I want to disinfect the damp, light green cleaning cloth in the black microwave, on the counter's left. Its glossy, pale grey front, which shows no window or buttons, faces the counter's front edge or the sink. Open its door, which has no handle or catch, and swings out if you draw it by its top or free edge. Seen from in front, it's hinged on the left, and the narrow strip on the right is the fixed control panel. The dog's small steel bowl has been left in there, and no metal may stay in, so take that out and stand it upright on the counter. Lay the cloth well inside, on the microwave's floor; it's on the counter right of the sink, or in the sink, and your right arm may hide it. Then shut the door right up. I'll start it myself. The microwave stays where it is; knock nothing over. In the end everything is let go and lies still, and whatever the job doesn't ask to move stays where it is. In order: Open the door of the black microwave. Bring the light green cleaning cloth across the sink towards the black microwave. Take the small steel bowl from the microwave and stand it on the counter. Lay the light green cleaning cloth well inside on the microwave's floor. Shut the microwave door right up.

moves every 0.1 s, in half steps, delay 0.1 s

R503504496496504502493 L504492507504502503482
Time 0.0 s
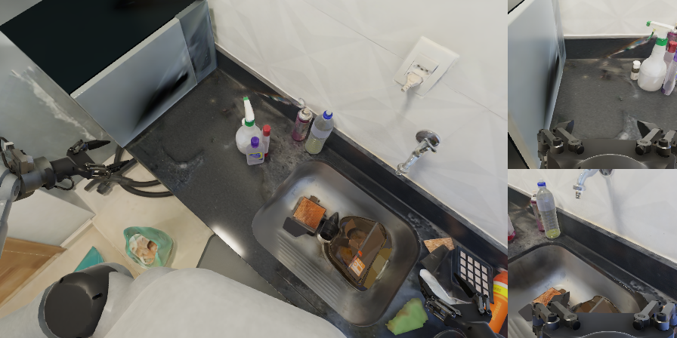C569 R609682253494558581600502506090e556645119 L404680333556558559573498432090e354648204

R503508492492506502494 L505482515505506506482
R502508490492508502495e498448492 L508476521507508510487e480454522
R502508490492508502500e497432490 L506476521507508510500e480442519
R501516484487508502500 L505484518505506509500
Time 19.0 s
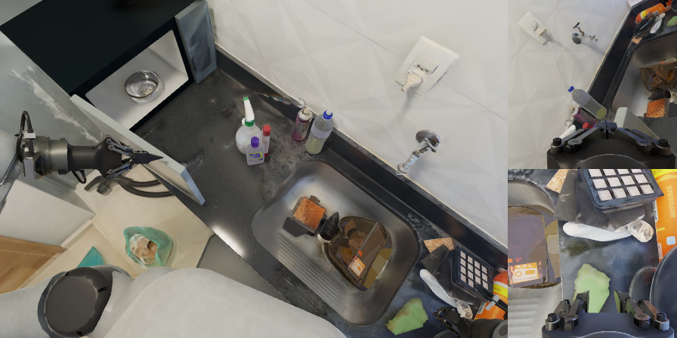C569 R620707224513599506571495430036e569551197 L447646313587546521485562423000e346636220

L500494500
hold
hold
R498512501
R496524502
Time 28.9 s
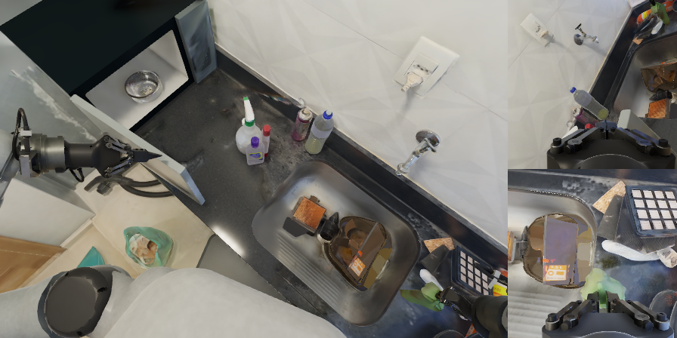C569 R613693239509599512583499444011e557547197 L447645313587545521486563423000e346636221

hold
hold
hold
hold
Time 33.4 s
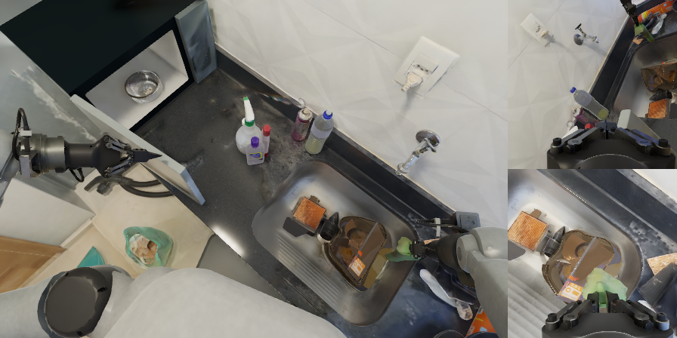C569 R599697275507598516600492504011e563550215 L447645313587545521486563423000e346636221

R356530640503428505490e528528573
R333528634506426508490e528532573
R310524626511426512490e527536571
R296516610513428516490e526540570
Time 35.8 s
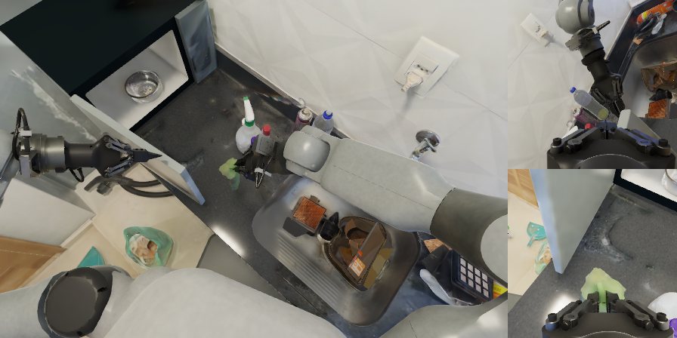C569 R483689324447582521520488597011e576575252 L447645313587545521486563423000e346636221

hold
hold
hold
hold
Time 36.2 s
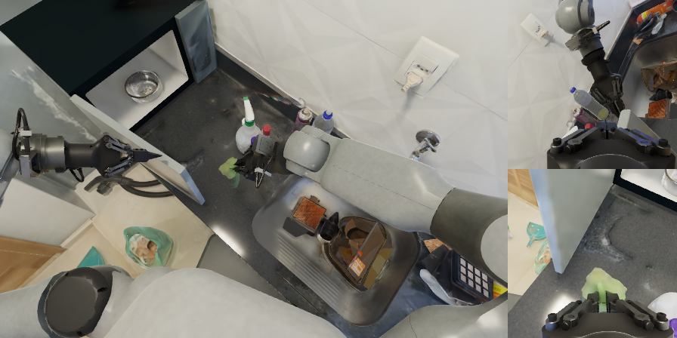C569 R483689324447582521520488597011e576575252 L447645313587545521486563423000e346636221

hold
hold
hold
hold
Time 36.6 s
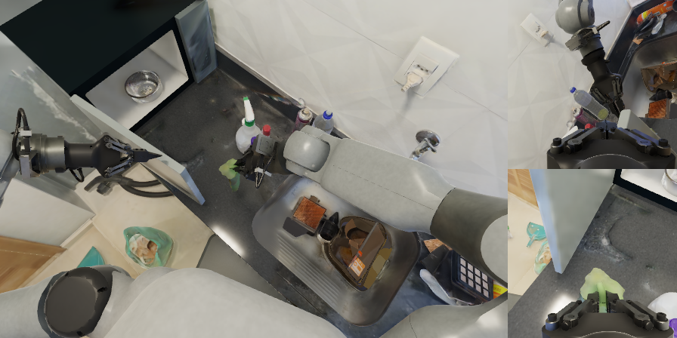C569 R483689324447582521520488597011e576575252 L447645313587545521486563423000e346636221

hold
hold
hold
hold
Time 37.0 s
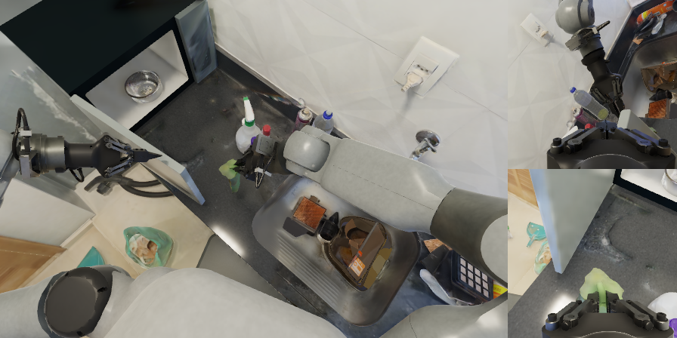C569 R483689324447582521520488597011e576575252 L447645313587545521486563423000e346636221

hold
hold
hold
hold
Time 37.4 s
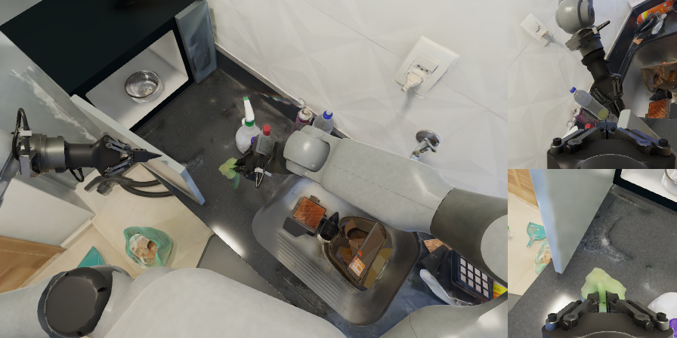C569 R483689324447582521520488597011e576575252 L447645313587545521486563423000e346636221

hold
hold
hold
hold
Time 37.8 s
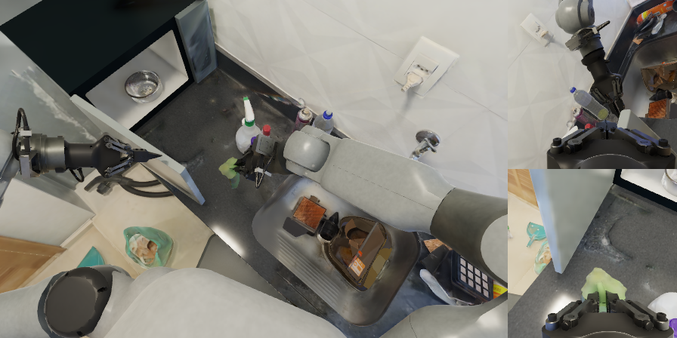C569 R483689324447582521520488597011e576575252 L447645313587545521486563423000e346636221

hold
hold
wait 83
R498512501501502502490
R497522504501504506490
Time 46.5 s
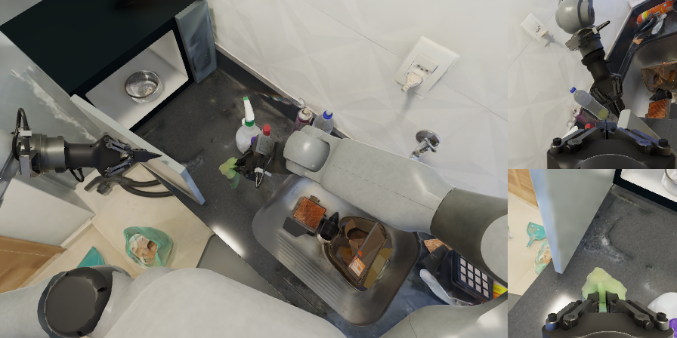C569 R483689325446582522520487597011e577576252 L447645313587545521486563423000e346636221

R496532500499504507490
R498534501499504507490
R496534500499502507490e522536516
R497536499501504506490e522538516
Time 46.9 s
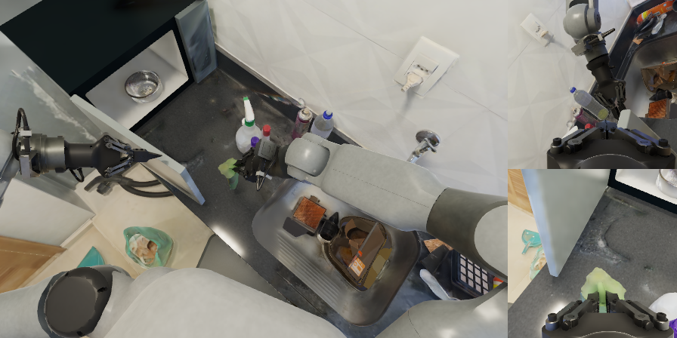C569 R482695325443579524523488597011e579580255 L447645313587545521486563423000e346636221

R496526500501504506490
R492524497498502505490
R493528504500502504490
R494532505501502506490
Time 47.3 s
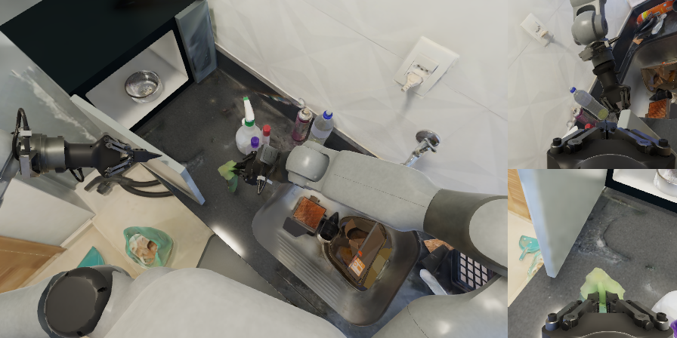C569 R481699327441576526526488596011e581586257 L447645313587545521486563423000e346636221

R492534502499504507490
R493534504499504507490
R495532503500504504490
R494530505500502504490
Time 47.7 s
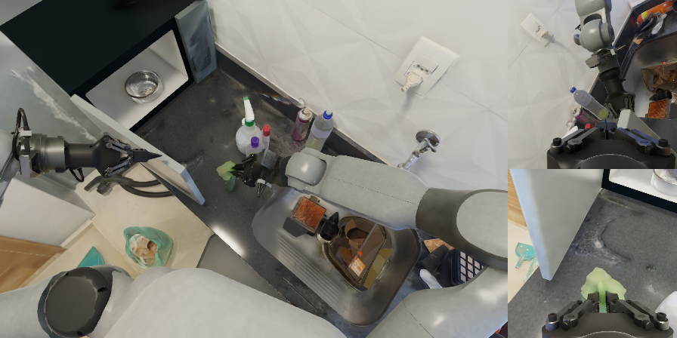C569 R480704328438573528529488595011e582590260 L447645313587545521486563423000e346636221

R487528505e505536518
R486530507499502503490e505538518
R481526507500504504490
R483526506
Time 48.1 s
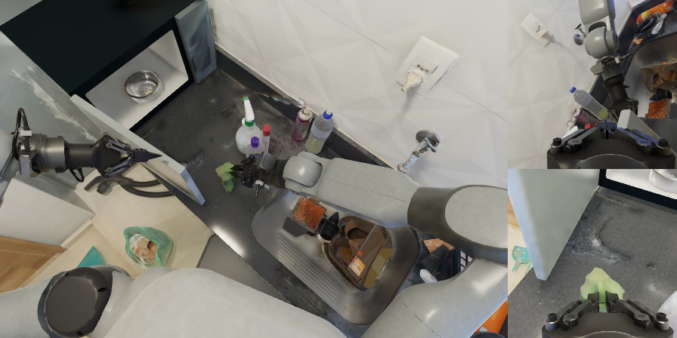C569 R478710330437572530531488594011e583597264 L447645313587545521486563423000e346636221

R480526505500500504490
R481524507
R481526507500502504490
R479524508e499538516
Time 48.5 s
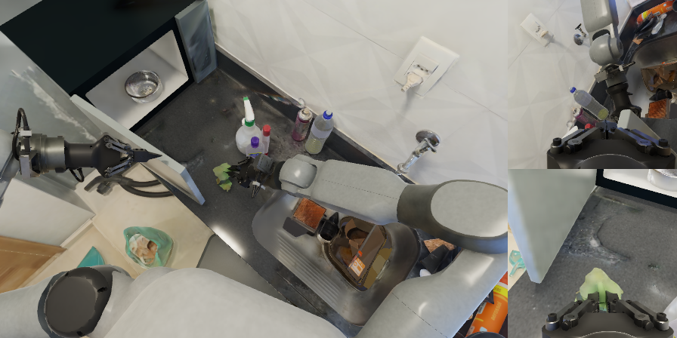C569 R475714331435570530532489594011e582601267 L447645313587545521486563423000e346636221

R482524505e502538513
R483522506499500503490
R483524506499502503490
R482524505
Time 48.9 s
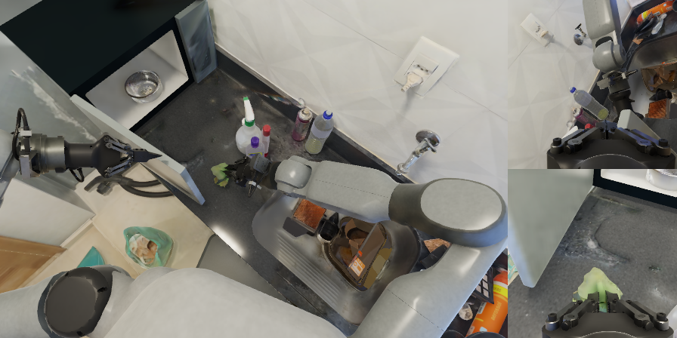C569 R472718335434568532534488593011e581608269 L447645313587545521486563423000e346636221

R484524499499500503490
R487526496e504536507
R489528492e505538506
R493528490
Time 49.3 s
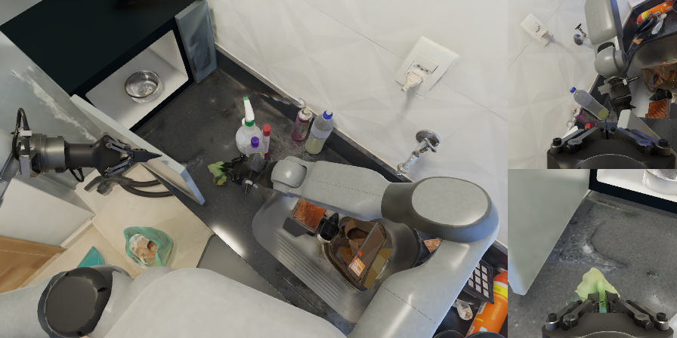C569 R469719337433566534534487593011e581612271 L447645313587545521486563423000e346636221

R496530488
R496532488496500500490
R495534487e502530504
R498534483
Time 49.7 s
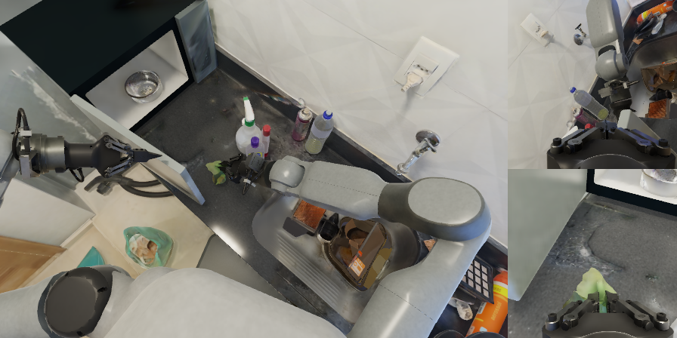C569 R467720338432565535535487593010e581615272 L447645313587545521486563423000e346636221

R502534481494500496490
R503536483495500496490
R502538481495498496490
R501538479494498496490e505530502
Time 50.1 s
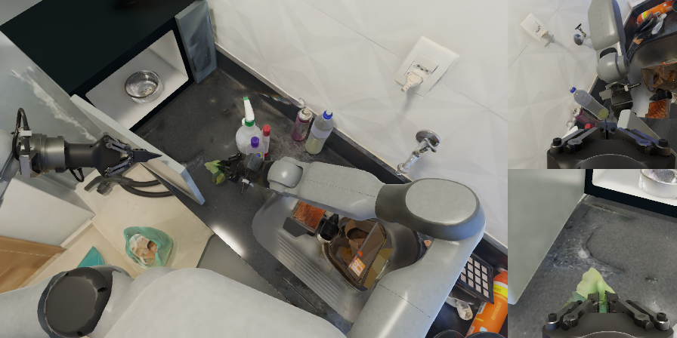C569 R466721340432564536536487592010e581618272 L447645313587545521486563423000e346636221

R500538478492498497490e506534499
R499538476492498497490
R499538476492498497490
R499538476494498496490
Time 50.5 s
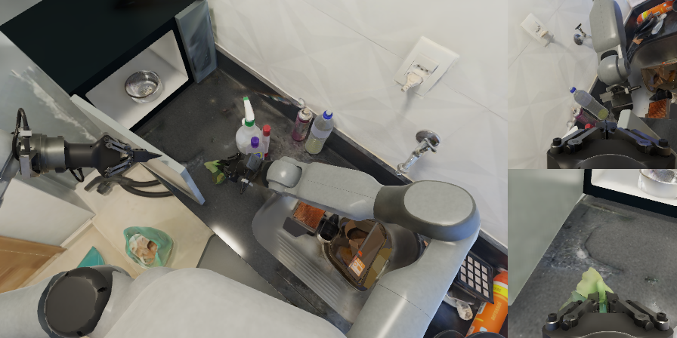C569 R465722341432563536536487592010e581622272 L447645313587545521486563423000e346636221

R498540474494498496490
R496542475492498497490e501530502
R500540473491498496490e504530500
R503538471491498496490
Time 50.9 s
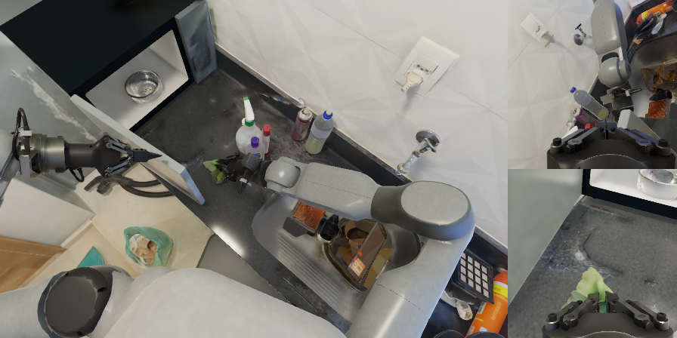C569 R464723342431563537537487592010e581624273 L447645313587545521486563423000e346636221

R507536470493498495490
R507536470493498495490
R507536470491498496490
R507536470491498496490
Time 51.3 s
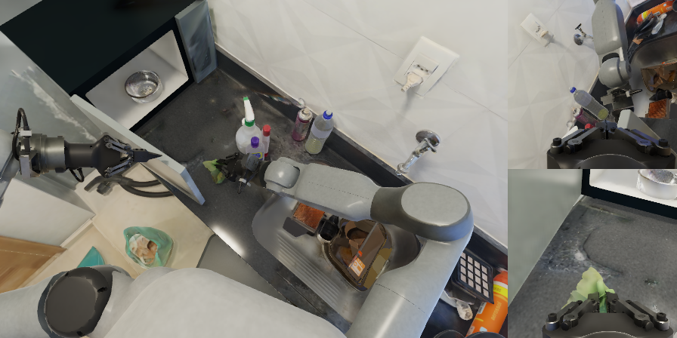C569 R464723342431562537537487592010e582625272 L447645313587545521486563423000e346636221

R507536470491498496490
R507536470491496496490
R507536470493496495490
R507536470493498495491
R507536470493498495490
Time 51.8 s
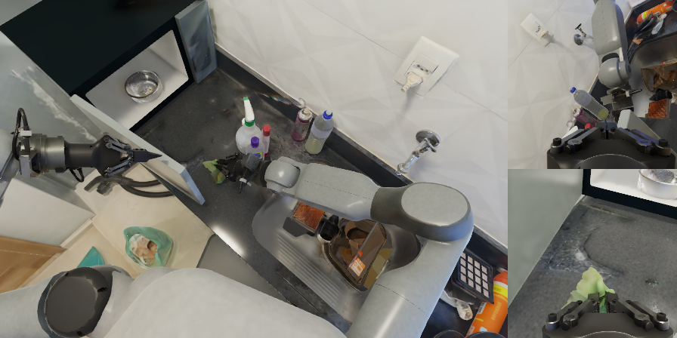C569 R464723342431562537537486592010e582625272 L447645313587545521486563423000e346636221

R507536470491498496491
R508536471491498496491
R505526479494498496491
R502514486
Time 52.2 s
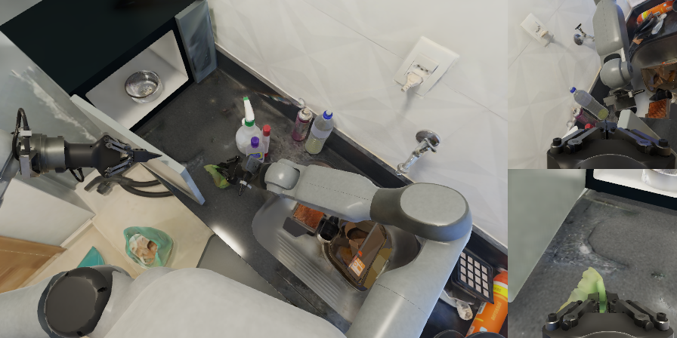C569 R464726339432564535536488593010e582626272 L447645313587545521486563423000e346636221

R503514487
R502510490
R500508491
R500508491
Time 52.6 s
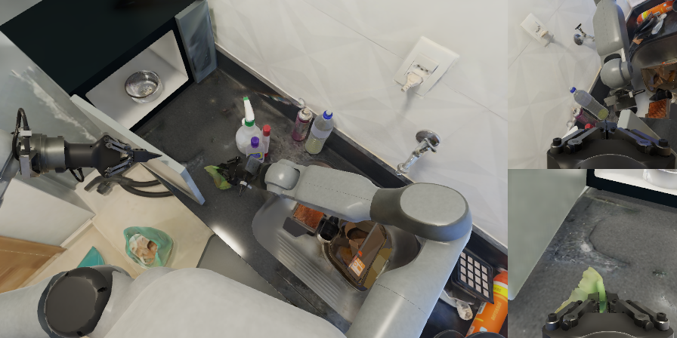C569 R465727339432565534536489593010e582626272 L447645313587545521486563423000e346636221

R500508491
R500508491
R500508491
R500508491
R500508491
R500508491
R500508491
R500508491
R500508491
R500508491
R500508491497500499533
R501508493497500499533
R501508493499500498527
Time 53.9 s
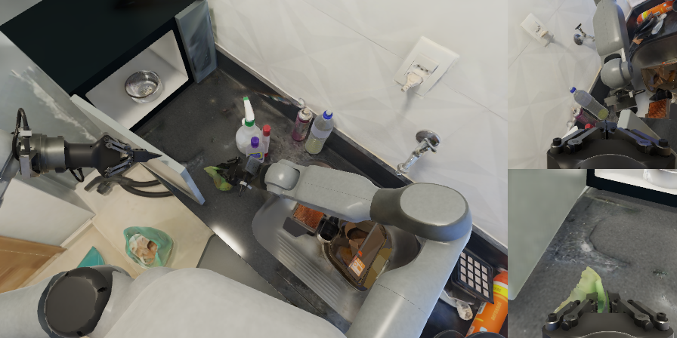C569 R465727339432565534536489593032e582626272 L447645313587545521486563423000e346636221

R498506492500498500510
R499504494
R500504496
hold
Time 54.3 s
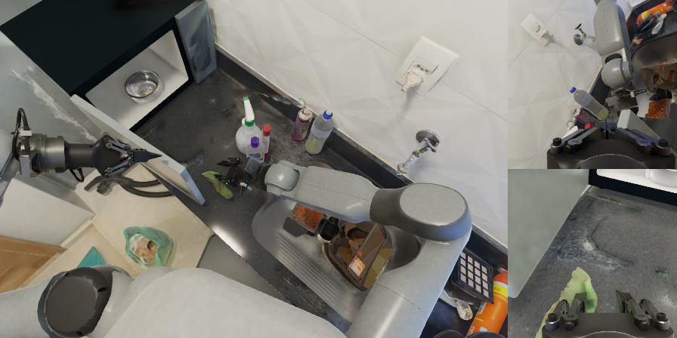C569 R464728338432565534535489593041e582626272 L447645313587545521486563423000e346636221

hold
R507492496
R514484493
R520476495
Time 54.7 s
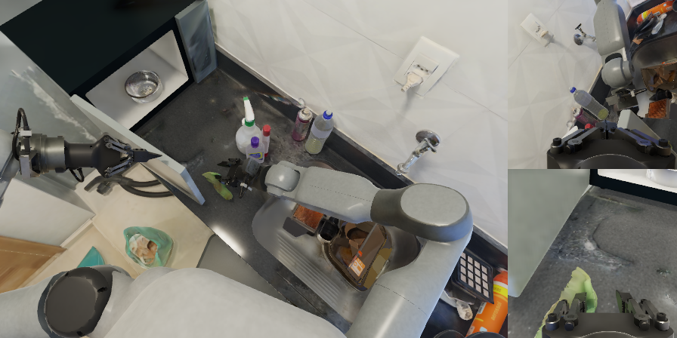C569 R465727336432566533535490593041e583625271 L447645313587545521486563423000e346636221

R521468501
R519462506
R519460506
R515462508
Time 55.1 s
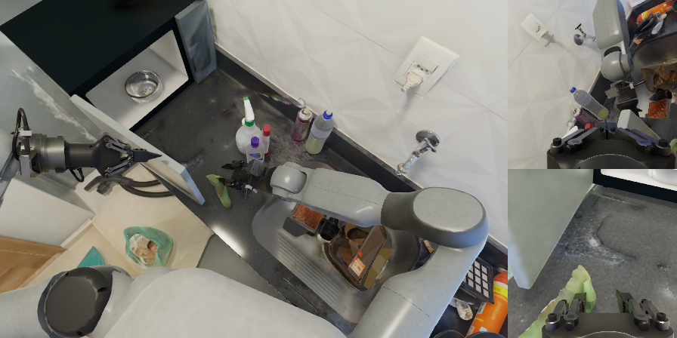C569 R469724333432566532535490593042e586622269 L447645313587545521486563423000e346636221

R514462506503504501500
R514462506
R514458506
R516458505504504503500
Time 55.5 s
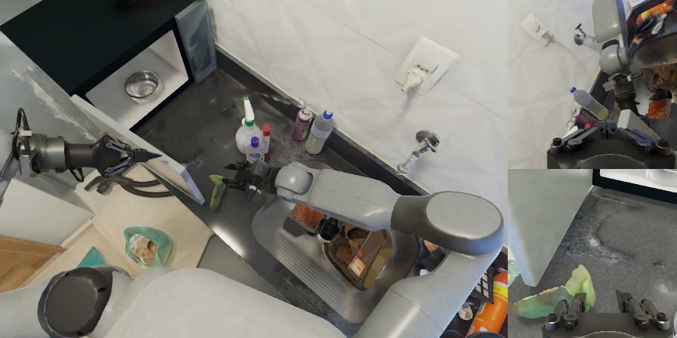C569 R472720332433567532536491593042e589619265 L447645313587545521486563423000e346636221

R516456505504504503500
R514456506504504503500
R513460509504504503500
R512460505504504503500
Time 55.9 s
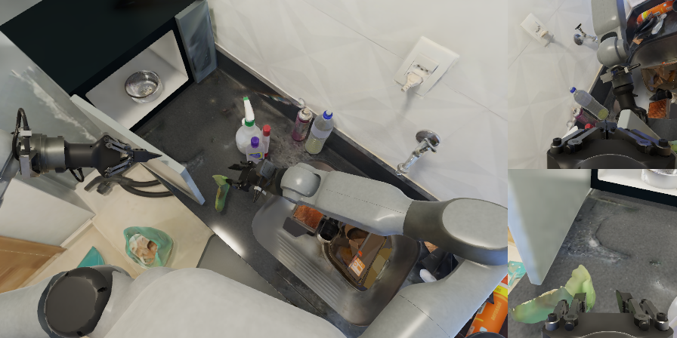C569 R476716330433567533537492592042e592616262 L447645313587545521486563423000e346636221

R513458504504504503500
R513456504505504502500
R515458503505506502500
R514458502504506503500
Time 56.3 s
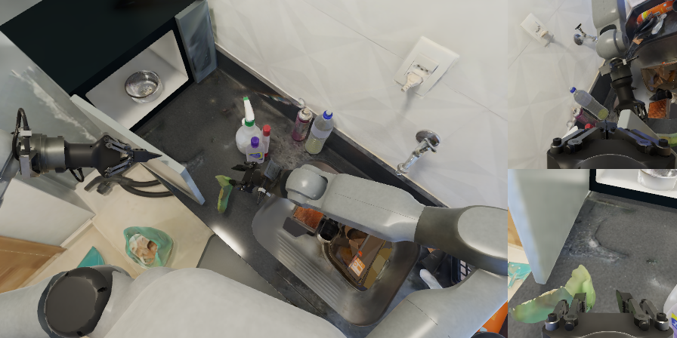C569 R479712327434567534540492591042e595613258 L447645313587545521486563423000e346636221

R514458502504506503500
R513460507505504504500
R512460505505504504500
R513458504505506502500
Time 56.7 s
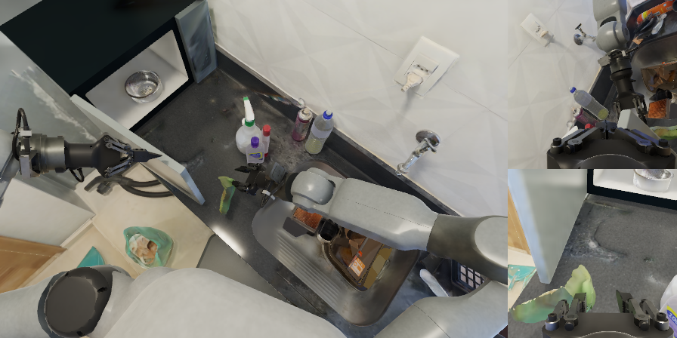C569 R482708325434567535542493590042e599611253 L447645313587545521486563423000e346636221

R514458502505506502500
R514456502504506503500
R517458503504506503500
R515456503505506502500
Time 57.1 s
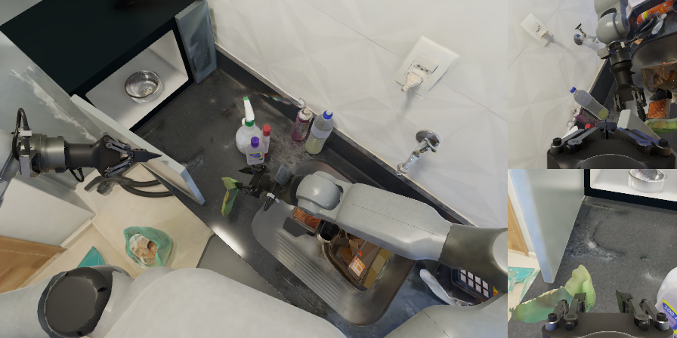C569 R485703322436567537545494589042e601609248 L447645313587545521486563423000e346636221

R513460504505504502500
R512460505504504503500
R515460503504506503500
R515458503505506502500
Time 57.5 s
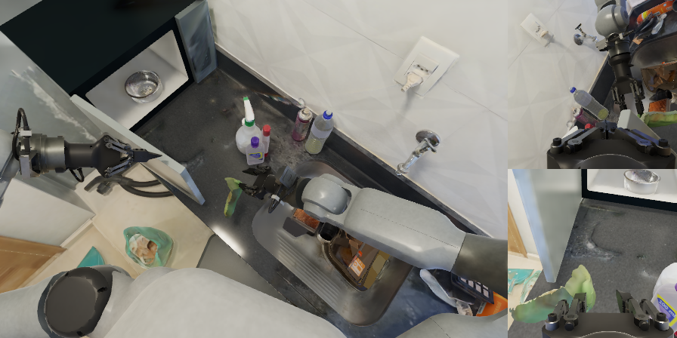C569 R488700320437567539548494588042e604607243 L447645313587545521486563423000e346636221

R515458503505506502500
R515456503504506503500
R516456501504506503500
R513460504505504502500
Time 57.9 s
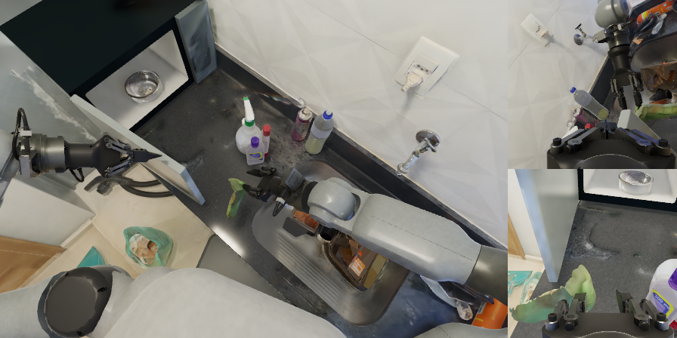C569 R491695318438567540551495586042e606606238 L447645313587545521486563423000e346636221

R506470508505502502500
R502478513
R499482512
R497482513
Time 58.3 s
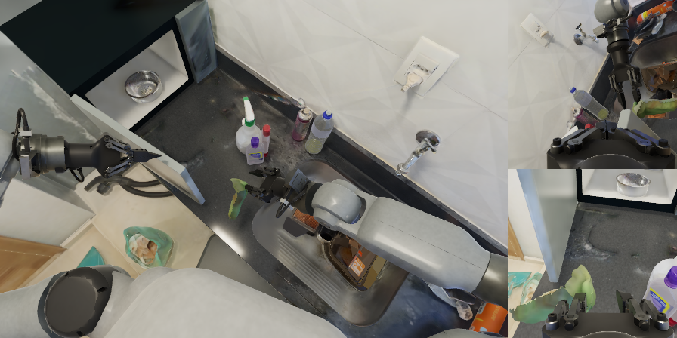C569 R492694317438567541551495586042e607605235 L447645313587545521486563423000e346636221

R498482514
R498482514
R500486509
R501492506
R500496504
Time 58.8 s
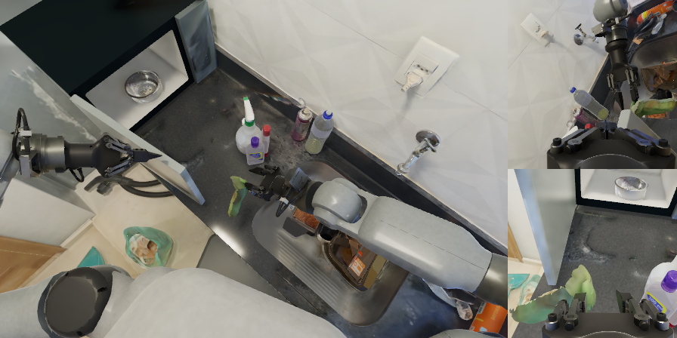C569 R492692319438566542551494586042e607605235 L447645313587545521486563423000e346636221

hold
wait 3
L500498513504502500500
L501496524510504502500
L500494531510504502500
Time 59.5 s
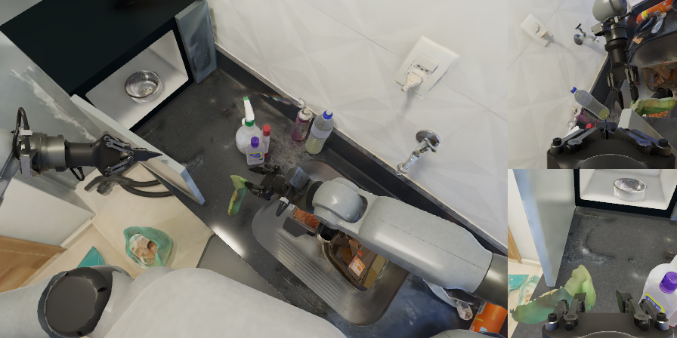C569 R492691319438566542551494586042e607605235 L447644315587545521484565426000e346636223

L500494531509504500500
L500494531509504500500
L500494531510504502500
L500494531510504502500
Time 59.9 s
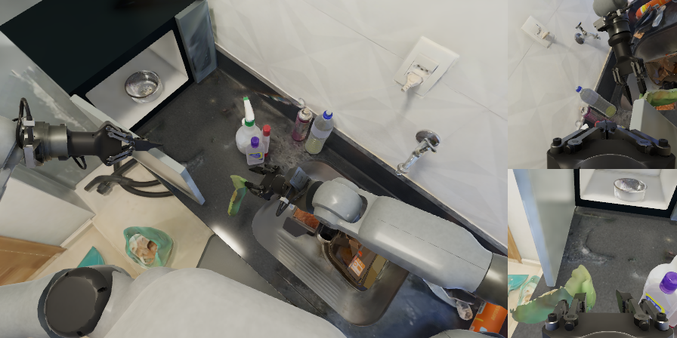C569 R492691319438566542551494586042e607605235 L447644321587545522481569431000e345636229

L500496522506504499500
L500500522505502502500
L498502528507502505500
L500502531510504506500
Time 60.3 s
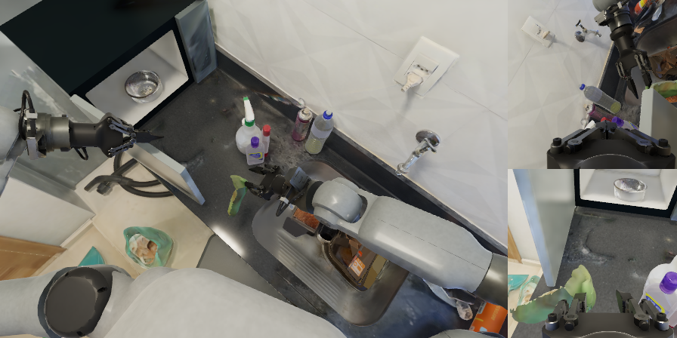C569 R492691319438566542551494586042e607605235 L447644325587545522479572434000e344635233

L500502531510504506500
L500502531510504506500
L500504531509504504500
L500502527507502505500
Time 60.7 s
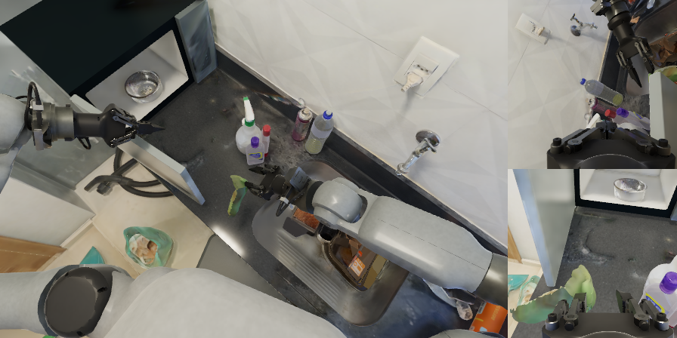C569 R492691319438566542551494586042e607605235 L447644332585547523474576441000e344635240

L499508525505502506500
L500508527506504508500
L499510530507504510500
L499510530507502510500
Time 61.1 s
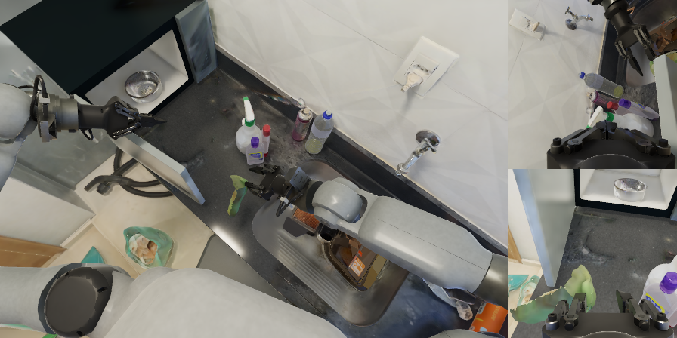C569 R492691319438566542551494586042e607605235 L447646337583551524468577445000e344634245

L499510530507502510500
L501510529507504510500
L500506518505502506500
L500508518505502506500
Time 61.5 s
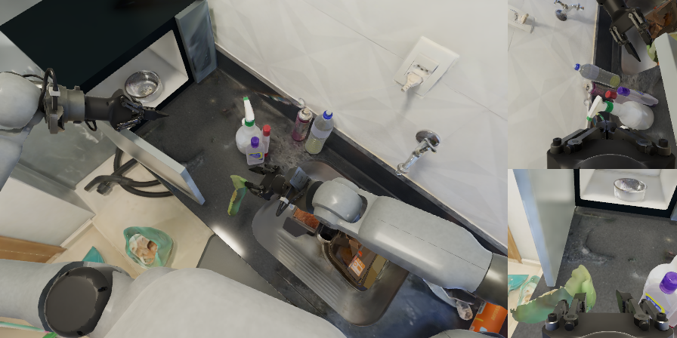C569 R492691319438566542551494586042e607605235 L447648342580555525463577448000e344634250

L498510523506502508500
L500512527505504511500
L498514528506502512500
L501514529506502512500
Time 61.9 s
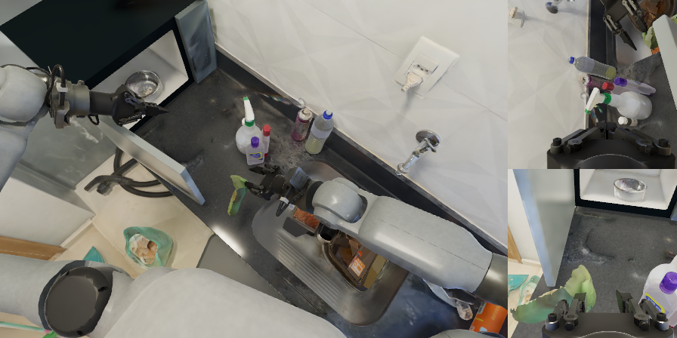C569 R492691319438566542551494586042e607605235 L446650347576560526456577453000e345633255

L500510522505502509500
L500510522505502509500
L497514524506502512500
L499516525507504514500
